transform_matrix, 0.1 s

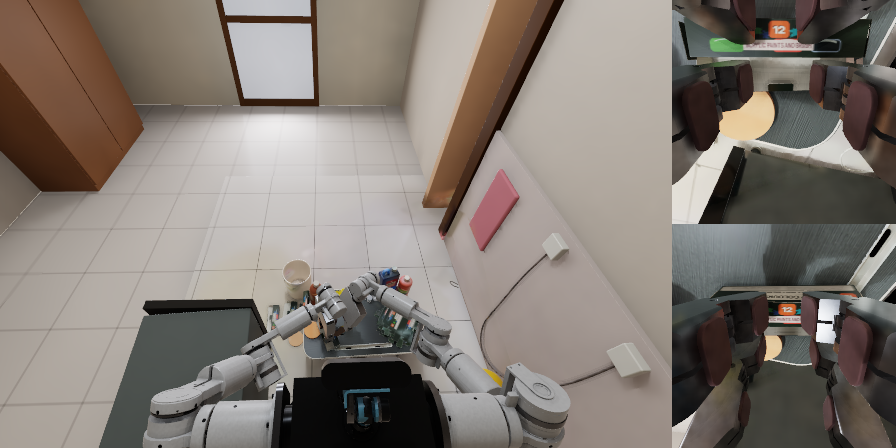R 492 31 52, -12 36 -93, -95 -32 0, 43. L 470 74 48, -1 0 -100, -95 -32 1, 67. Camera -86 66 1549, 65 -3 -76, -3 -100 2
right matrix: 0.299 -0.947 -0.119 0.492 -0.877 -0.322 0.357 0.031 -0.377 -0.003 -0.926 0.052; gripper: 0.043
left matrix: 0.319 -0.948 -0.010 0.470 -0.948 -0.319 -0.002 0.074 -0.001 0.011 -1.000 0.048; gripper: 0.067

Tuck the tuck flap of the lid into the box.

right matrix: 0.299 -0.947 -0.119 0.491 -0.877 -0.322 0.357 0.031 -0.377 -0.003 -0.926 0.052; gripper: 0.042
left matrix: 0.321 -0.947 -0.012 0.470 -0.947 -0.321 0.001 0.076 -0.005 0.011 -1.000 0.049
